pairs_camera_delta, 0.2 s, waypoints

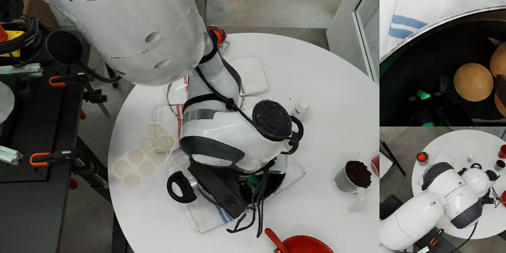R 89 133 732, -12 43 89, -67 -70 24, 55. Camera 765, -2 -46 -89

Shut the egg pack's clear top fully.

position x=-2 y=-20 z=-37 rotation rx=-0.2 ry=+0.1 rz=+0.4 grip=-1
